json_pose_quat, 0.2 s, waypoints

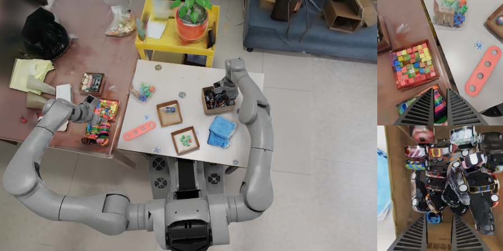R 582 -285 31, -13 -6 -99, 99 9 -14, 47. L 488 416 151, 21 -14 -97, -54 -84 0, 22. Camera 31 -15 1329, 31 -1 -95, -8 -100 -1
{"right": {"position": [0.582, -0.285, 0.031], "rotation": [0.028, -0.672, -0.736, 0.069], "gripper": 0.047}, "left": {"position": [0.488, 0.416, 0.151], "rotation": [0.036, 0.952, -0.277, 0.123], "gripper": 0.022}}

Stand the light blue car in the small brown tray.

{"right": {"position": [0.580, -0.285, 0.026], "rotation": [0.028, -0.673, -0.736, 0.070]}}
